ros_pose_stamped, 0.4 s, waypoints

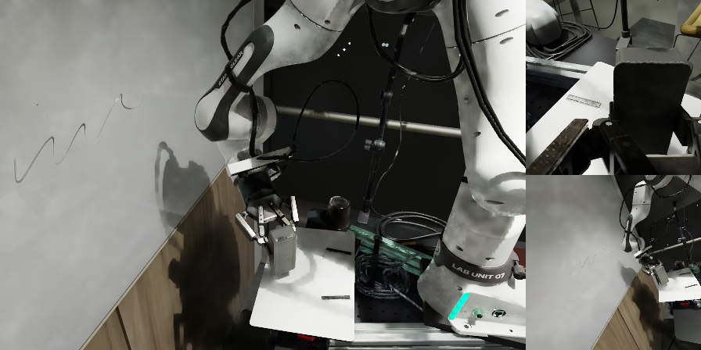R 353 56 149, -59 66 -47, 78 62 -11, 49. Camera 228 593 683, 25 -80 -55, -96 -29 0
pose: {position: {x: 0.3532, y: 0.0556, z: 0.1487}, orientation: {x: -0.399, y: -0.759, z: -0.179, w: 0.482}}
gripper: {position: 0.0486}

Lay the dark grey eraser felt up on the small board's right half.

pose: {position: {x: 0.3362, y: 0.0222, z: 0.1454}, orientation: {x: -0.546, y: -0.790, z: -0.061, w: 0.273}}
gripper: {position: 0.0090}
